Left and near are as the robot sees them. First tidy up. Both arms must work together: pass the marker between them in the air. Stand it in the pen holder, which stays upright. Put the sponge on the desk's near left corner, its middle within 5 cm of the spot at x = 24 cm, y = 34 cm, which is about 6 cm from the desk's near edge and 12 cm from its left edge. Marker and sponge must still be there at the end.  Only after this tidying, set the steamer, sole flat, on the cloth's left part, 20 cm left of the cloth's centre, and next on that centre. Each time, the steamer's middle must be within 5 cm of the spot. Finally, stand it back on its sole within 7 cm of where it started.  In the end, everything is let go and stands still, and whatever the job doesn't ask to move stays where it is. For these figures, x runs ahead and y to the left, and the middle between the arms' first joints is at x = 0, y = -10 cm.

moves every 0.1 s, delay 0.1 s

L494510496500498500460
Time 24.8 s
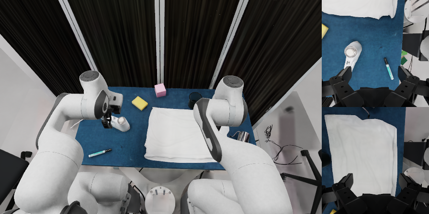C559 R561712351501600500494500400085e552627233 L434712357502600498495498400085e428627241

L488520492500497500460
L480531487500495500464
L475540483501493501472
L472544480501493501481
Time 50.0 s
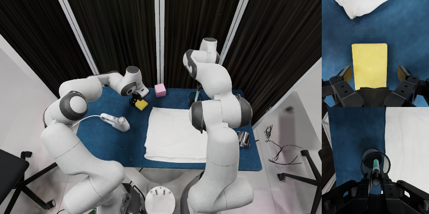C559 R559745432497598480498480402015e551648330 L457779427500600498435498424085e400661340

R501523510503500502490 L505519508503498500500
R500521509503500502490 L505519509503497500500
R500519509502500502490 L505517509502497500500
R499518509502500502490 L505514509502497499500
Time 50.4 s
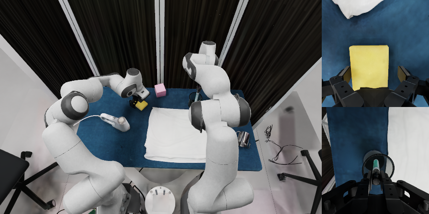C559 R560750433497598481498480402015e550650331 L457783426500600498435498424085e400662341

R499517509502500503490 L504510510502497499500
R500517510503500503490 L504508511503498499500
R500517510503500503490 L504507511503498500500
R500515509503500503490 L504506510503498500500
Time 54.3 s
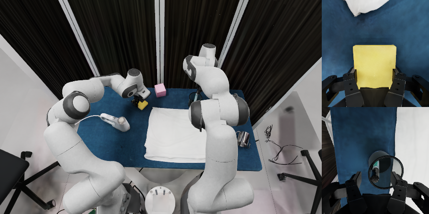C559 R560754436496599483499483401055e551652333 L459783429501600501437501422055e400663341

R514427492500501500500 L489423484498497501490
R524431476501501500500 L482421473498497502490
R530452462502501500500 L475440461497497502490
R531472452 L471459454497497502490
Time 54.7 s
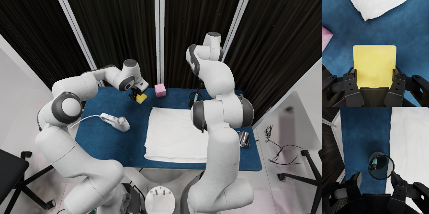C559 R564735436498599486498486401055e552647328 L457762428502600503440504420055e398653333

R529486447501499502500 L470474450496497502490
R520495456502498502500 L477486459496497501490
R519497457503498502500 L478492460497497500490
R519495456504498501500 L479495460498497500490
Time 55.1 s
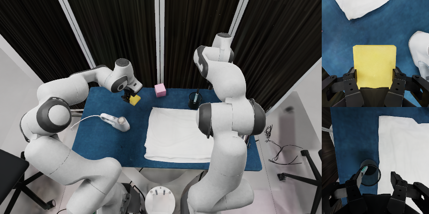C559 R573730425498599486496486401055e555637318 L448753417500600501443501418055e395643321

R522494453504498501500 L477495458499497499490
R518493460504498502500 L481496465
R519492459504497502500 L479496465499498499490
R520491458504497501500 L479496464499498500490
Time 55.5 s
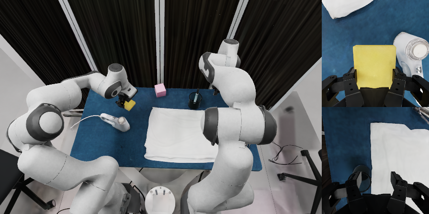C559 R579729414499599489496489401055e556631309 L440753407500600500445500416055e392638311

R523492455505497501500 L477496461500497499490
R518493461504498501500 L482496468e501487467
R519492460504498501500 L480497467500497499490
R520492459505498501500 L480498467
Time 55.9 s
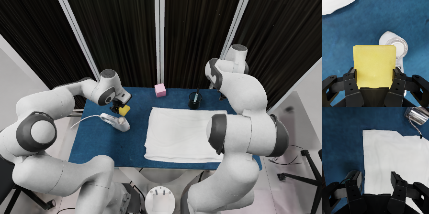C559 R586728404499600491496491400055e559626299 L432752397500600500448500415055e391634300

R523492457505498501500 L477497464500497499490
R519493463505498501500 L481497472
R519492462505498501500 L480497471501498499490
R520492461505497500500 L479497470501498500490
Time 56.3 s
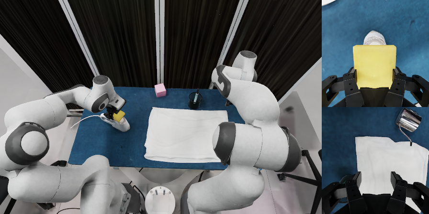C559 R592726394499600494496494400055e561623289 L425753387500600499451499413055e389632290

R523491457505497500500 L477497467501498499490
R518492464505498500500 L483496474
R515493469504498501500 L482495473502498497490
R512493473504498501500 L482494471502498497490
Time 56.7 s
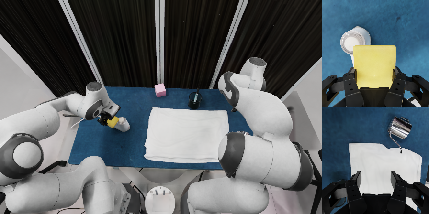C559 R599725383500600496496496400055e562621279 L417753377498600499453498412055e388631279

R512494475504498500500 L479493467502498497490
R510495480504498500500 L483493472501498497490
R506496486503498500500 L482492471501498497490
R502497491503498500500 L480492469501498497490
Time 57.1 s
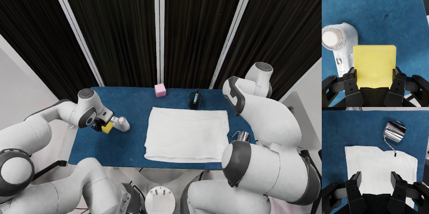C559 R602724377500600498496498400055e563620273 L410754368498600499456499410055e386633268

R501497495502498500500 L477491465
R501498497 L481492471501499498490
R501497497 L480492470501498498490
R502497498 L479492469501498498490
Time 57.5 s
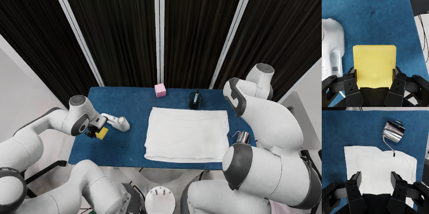C559 R602724376500600499497498400055e563620271 L402754359499600499459499409055e385637255

R502497497 L476493465501498498490
R501498498 L480493472
R500499498 L480498472502498498490
L480503471
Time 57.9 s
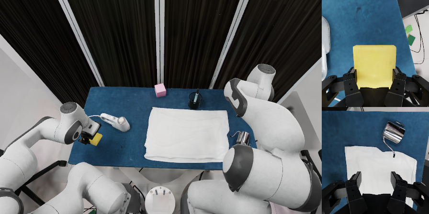C559 R603723376500600500498500400055e563620270 L395754349499600499462499408055e387641243

L477509467501498499490
L483507475
L485515479501498498490
L487523484
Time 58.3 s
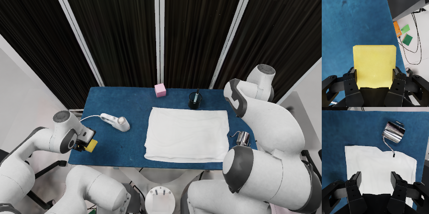C559 R602723375500600500498500400055e563620269 L389758340499600499464499407055e390644234

L487529485501499498490
L489537490501498499490
L490540494
L492540497e478492534
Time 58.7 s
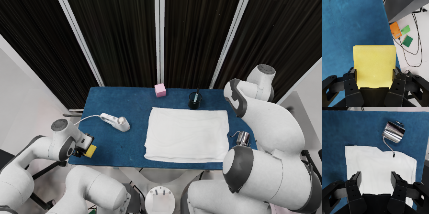C559 R602723375500600500498500400055e563620269 L386767336501600501465501406055e389645233

L493529500e480494530
L491523503
L488519506500498502490
L487519506500497502490
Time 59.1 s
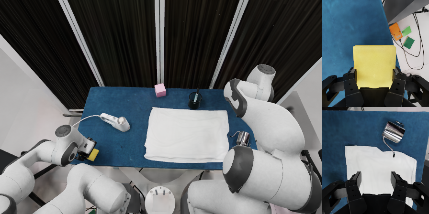C559 R602723375500600500498500400055e563620269 L387776334502600500464501407055e384644240

L487517505500497502490
L488515505500497502490
L488509506
L489508506
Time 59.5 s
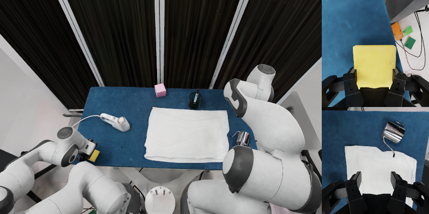C559 R602723375500600500498500400055e563620269 L387781334502600501465501406055e380645244

L489508505
L489510505
L489511505
L489509505
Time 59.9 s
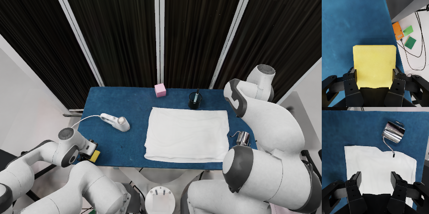C559 R602723375500600500498500400055e563620269 L387784334501600501465501406055e378646246

L489505506
L490503506
L490501506
L490501506
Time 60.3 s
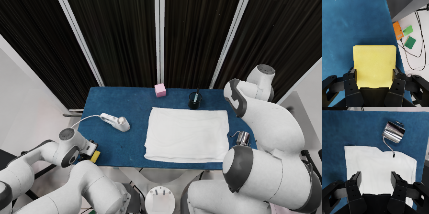C559 R602723375500600500498500400055e563620270 L387785334501600500465501406055e377646247

L490501506
L492501505
L495501504
L498501502
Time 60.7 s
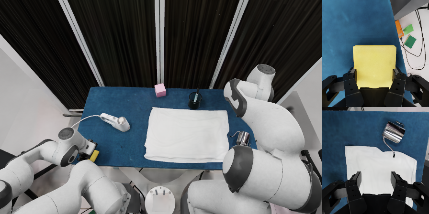C559 R602723375500600500498500400055e563620270 L384785335500600501467500406055e376646248

hold
hold
hold
hold
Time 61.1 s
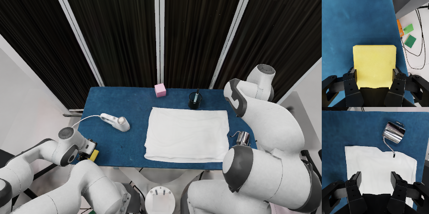C559 R602723376500600500498500400055e563620270 L384786335500600500467500406055e376646249

L501499500500500499530
L501498500500500499530
L501497500500500499530
L501496500500500499522
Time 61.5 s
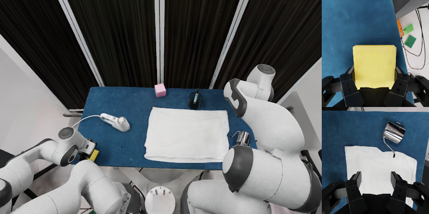C559 R602723376500600500498500400055e563620270 L384786335500600500467500406067e376646249

L501488500500500499514
L501480500500500499506
L504460503
L508445503
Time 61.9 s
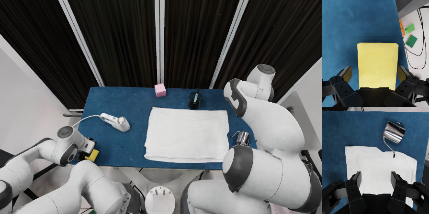C559 R602723376500600500498500400055e563620270 L384782337500600502468502405085e378645247

L517442512497501500500
L525446522497502500500
L532462530497502499500
L533475534497502498500
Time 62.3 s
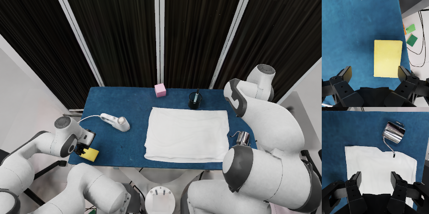C559 R602723376500600500498500400055e563620270 L387766344499600503469503405085e385641243

L530485535496500498500
L521491524496500499500
L518493525496499500500
L518495526495499501500
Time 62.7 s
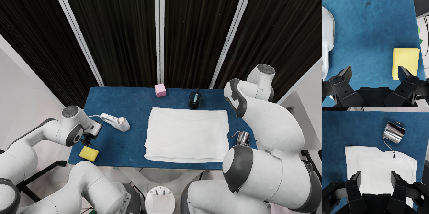C559 R602723376500600500498500400055e563620270 L397761355501600504467504406085e382640251

L520495531495498501500
L515497524495499501500e496491539
L515497527496499501500e499490542
L516497529496499501500
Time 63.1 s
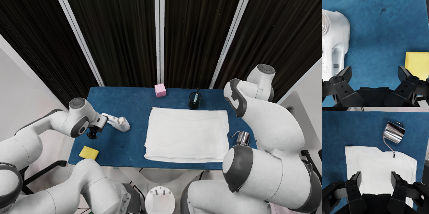C559 R602723376500600500498500400055e563620270 L404759364501600503468503405085e380639261

L520496533496498500500
L515497526497498501500
L516497527497499501500
L515497526497499501500
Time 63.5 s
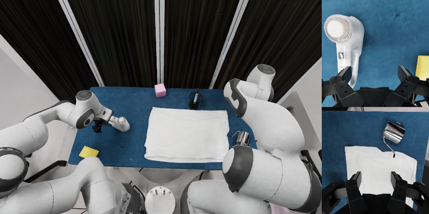C559 R602723376500600500498500400055e563620270 L410758373501600502468503405085e379638273

L515497526497498501500
L513497525
L511497520
L508498516
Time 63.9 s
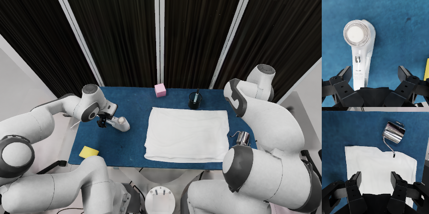C559 R602723376500600500498500400055e563620270 L415757381501600502469502405085e381636282

L507498512
L506499509
L505499508
L505499507
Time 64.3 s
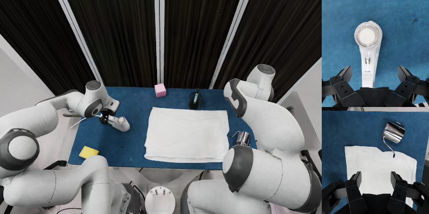C559 R602723375500600500498500400055e563620270 L417756385500600502469502405085e382636287

L505498507
L506498506
L505498504
L503499501
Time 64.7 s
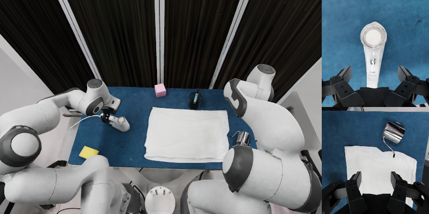C559 R602723375500600500498500400055e563620270 L419756388500600502469502405085e383636289

L502499499
L501499498
L501499497
L501500497
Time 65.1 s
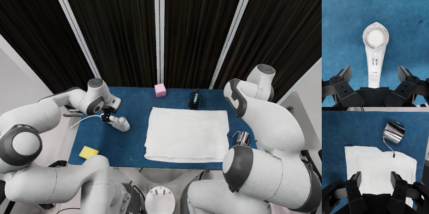C559 R602723375500600500498500400055e563620270 L419756388501600502469502405085e383636290

L500500497
L500500498
hold
hold
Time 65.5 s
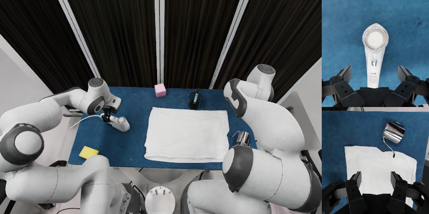C559 R602723375500600500498500400055e563620270 L420756388500600500471501404085e384635290

hold
hold
hold
hold
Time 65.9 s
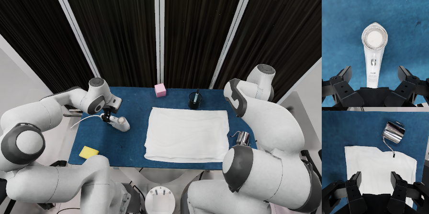C559 R602723375500600500498500400055e563620270 L420756388499600500471500404085e385635291

hold
hold
L499503501501502499500
L497506503501504499500
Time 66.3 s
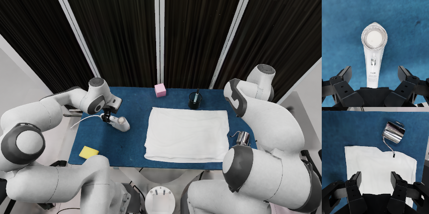C559 R602723375500600500498500400055e563620270 L419756388499600500470499405085e385635291

L497514504501504499500
L498520505501504499500
L501524506502503499500
L503523506503502499500
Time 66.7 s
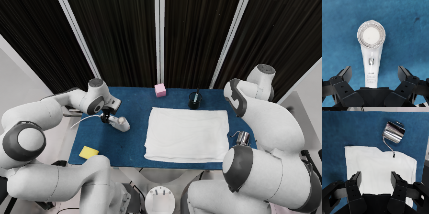C559 R602723375500600500498500400055e563620270 L418760387499600497467497406085e385636293

L504521506503502499500
L504516506503501499500
L504513507504500499500
L504512507504499499500
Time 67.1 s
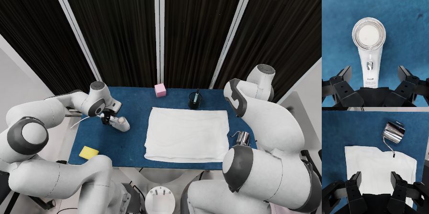C559 R602723375500600500498500400055e563620270 L417766387499600497465496406085e384637297

L505511507504499499500
L505512506504498499500
L506512507504498499500
L506509506504498498500
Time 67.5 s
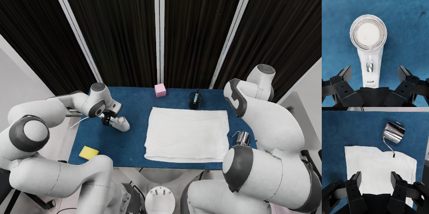C559 R602723375500600500498500400055e563620270 L417769387499600497464497407085e384638299

L506506506504498498500
L506503506504498498500
L506502507504498499500
L506502506504498499500
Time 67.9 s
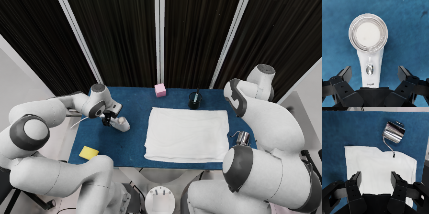C559 R602723375500600500498500400055e563620270 L417770387499600497464497407085e383639300

L506502506504498499500
L505502504503499499500
L504502502
L503502500
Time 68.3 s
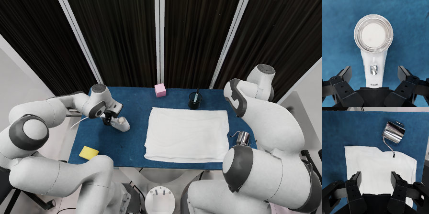C559 R602723375500600500498500400055e563620270 L418770389500600500465500406085e383639300

L502501499
hold
hold
hold
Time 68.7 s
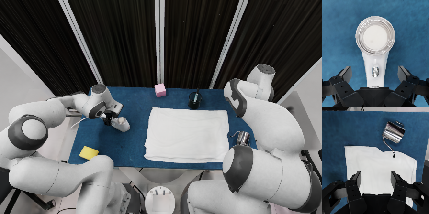C559 R602723375500600500498500400055e563620270 L419771389501600500466501406085e382640300

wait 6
L498499500500500500460
L498499500500500500460
L498499500500500500460
L498499500500500500460
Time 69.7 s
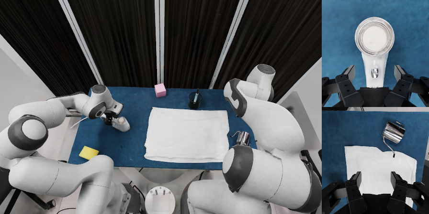C559 R602723375500600500498500400055e563620270 L419771389501600500465500406068e382640300

L498499500500500500460
L498499500500500500460
L499499500500500500460
L499500499500500500461
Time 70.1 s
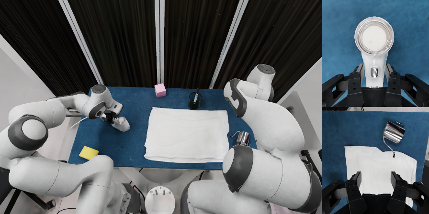C559 R602723375500600500498500400055e563620270 L419771389500600500466500406039e382640300

L499500500500500500461
L499500500500500500461
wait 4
L499488500
L500477500
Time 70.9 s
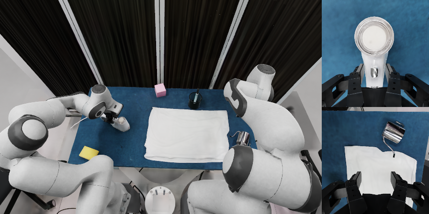C559 R602723375500600500498500400055e563620270 L418770389500600500466501406039e382640299

L508457498
L516441497
L529448494
L539462492498502502490
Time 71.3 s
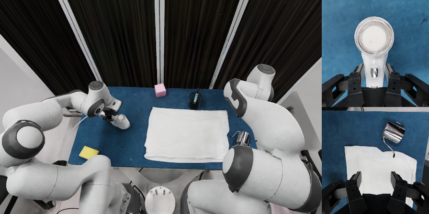C559 R602723375500600500498500400055e563620270 L420760389502600502467502406039e383637294

L546476489498502502490
L549488488
L550493489
L550496491
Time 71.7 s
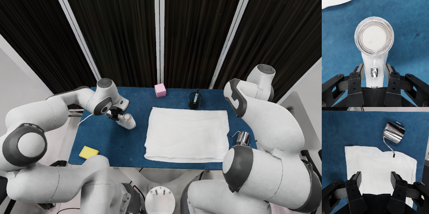C559 R602723375500600500498500400055e563620270 L433754385500600501464501407039e388633291

L538495496
L540495498
L544495499
L552495499501498498490
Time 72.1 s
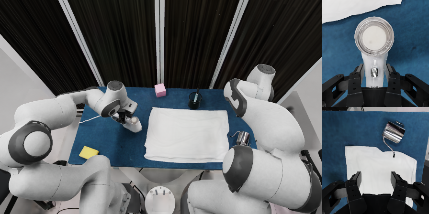C559 R602723375500600500498500400055e563620270 L443755381498600499464499407039e392631294

L543494500
L545495500e521493513
L547495500e524492513
L553496498
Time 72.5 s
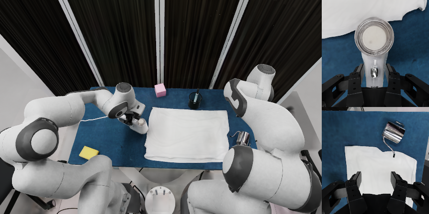C559 R602723375500600500498500400055e563620270 L454756378499600499464499407039e397630297

L543495500
L545496499
L548496499
L553497498
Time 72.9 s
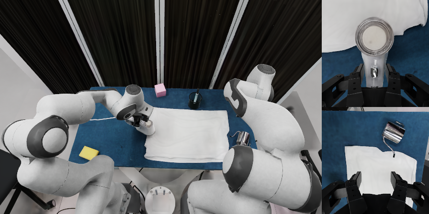C559 R602723375500600500498500400055e563620270 L465756375499600499464499407039e404628300

L543496500
L545495501
L547495502
L553495502
